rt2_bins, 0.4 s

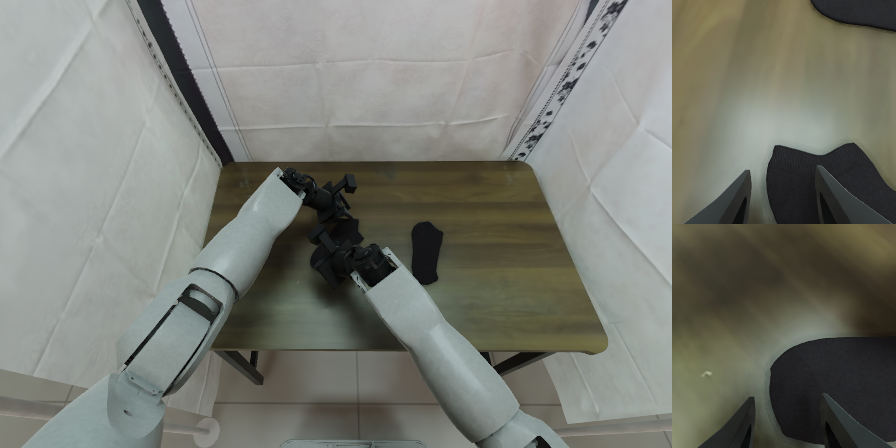R 550 92 50, 43 51 -74, 77 -64 0, 40. L 703 27 50, 11 -70 -70, -99 -16 1, 40. Base. Head 0 56. Camera 160 58 797, 56 0 -83, 1 -100 0

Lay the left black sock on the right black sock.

0 128 132 121 126 130 129 142 131 122 124 129 128 122 143 128 128 128 128 128
